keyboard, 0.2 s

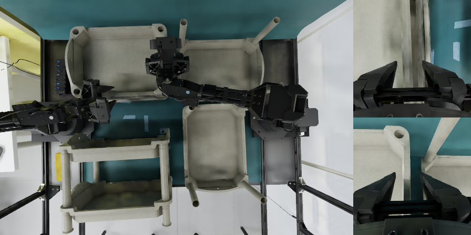R -20 663 259, -4 67 74, 100 0 6, 45. L -235 705 112, 47 79 39, 2 44 -90, 50. Camera 857, 3 100 3, 100 -3 0

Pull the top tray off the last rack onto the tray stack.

R> d1 r28 s6 k2 q1 l1 z5 L> a3 r29 s18 k2 j1 z7
